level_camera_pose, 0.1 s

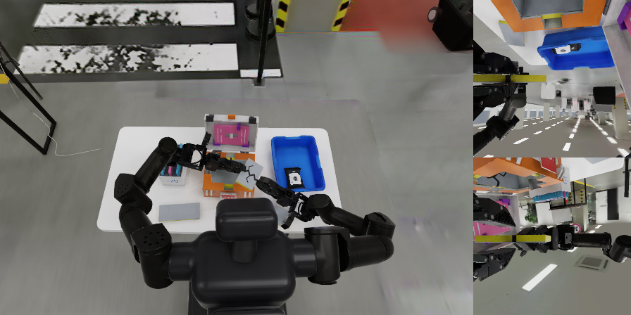R 125 1122 508, -85 -27 45, 29 -96 -3, 36. L 47 1094 553, 95 29 -12, 29 -96 -4, 13. Camera 1339, 2 87 49, 100 -2 0
R531780377415473545529404497036 L512774388595529488529404496013

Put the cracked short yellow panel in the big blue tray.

R528779379415473545529404496031 L512774388595529488529404496000
